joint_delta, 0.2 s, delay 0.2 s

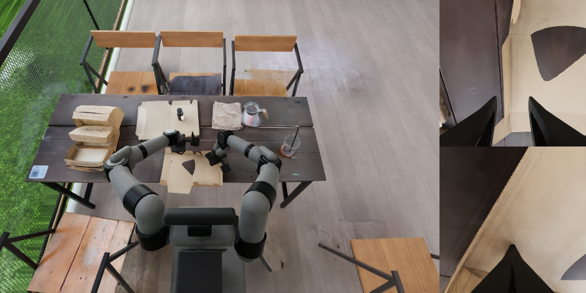R joints -52 18 -68 -70 -91 -63 -18, 414 -33 14, -5 15 -99, -52 84 16, 0. L joints -58 36 -73 -86 0 37 -59, 469 145 58, -3 -5 -100, -100 2 3, 34. Camera -126 -35 1210, 47 -2 -88, -1 -100 2

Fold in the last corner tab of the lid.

R502496497505504497490500 L510574541527519362477525
